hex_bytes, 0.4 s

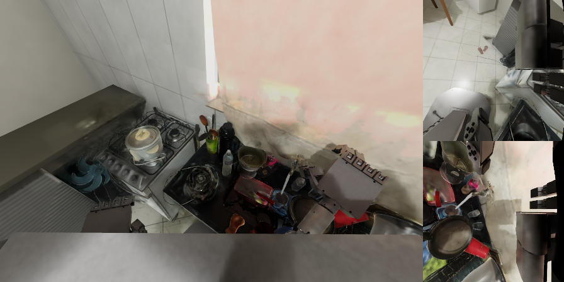R 410 490 281, 16 83 53, -99 16 5, 116, tips -103 -17 160, -176 -141 146, -155 -165 147, -52 -80 42, -34 -101 42. L -324 644 105, -12 97 -21, -86 0 52, 129, tips -106 23 157, -177 161 136, -153 183 138, -46 83 41, -29 103 40. Base. Camera 915, -1 76 66, 100 1 0

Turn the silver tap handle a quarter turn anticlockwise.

76885488C83995E7C55A47F97CC7F186185482386285B8258008008008008008008008008008008008003D4800800800800800800800800800800800800800800800800800800
